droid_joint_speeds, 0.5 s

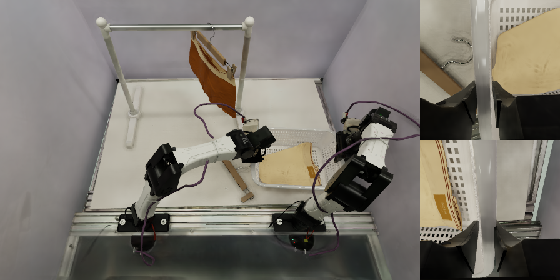R joints -38 88 74 -67 -8 -32, 218 -466 141, 20 2 -98, -8 -100 -3, 20. L joints -65 117 102 -47 -17 -61, 230 -131 129, 45 -28 -85, -6 -96 28, 17. Camera -169 39 971, 50 1 -87, 0 -100 -1

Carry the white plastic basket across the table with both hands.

[1.01, -0.26, -0.18, 0.01, -0.01, 0.84, 1.00, 0.18, -1.00, -1.06, 0.07, -0.02, 0.00, 1.00]
